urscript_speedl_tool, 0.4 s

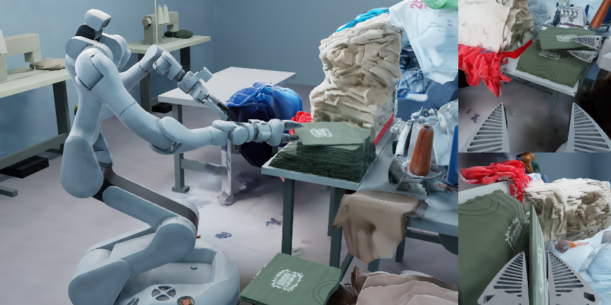R 282 656 2050, 79 17 59, 21 -98 1, 40. L -16 624 2212, 76 65 -1, -2 1 -100, 119. Base. Camera 806, 0 34 94, 100 0 0

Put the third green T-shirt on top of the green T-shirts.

speedl(in_tool([0.019, 0.044, -0.006, -0.01, 0.03, -0.03]), a=5) # right
rq_move(255) # right
speedl(in_tool([0.000, 0.000, 0.000, 0.00, 0.00, 0.00]), a=5) # left
rq_move(2) # left
set_base([0.000, 0.000, 0.000])
